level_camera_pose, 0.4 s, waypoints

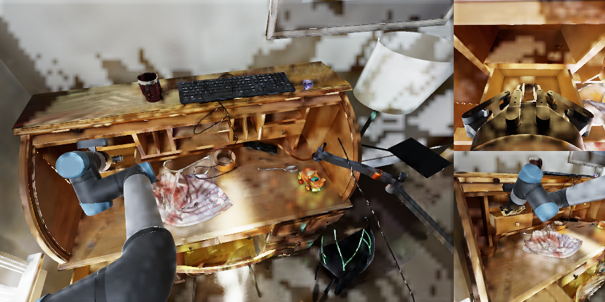R -479 668 558, -15 73 67, 98 0 21, 22. Camera 1054, 0 74 67, 100 1 0
R380667390485573567598500521022

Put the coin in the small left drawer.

R381667390485573567598500521035
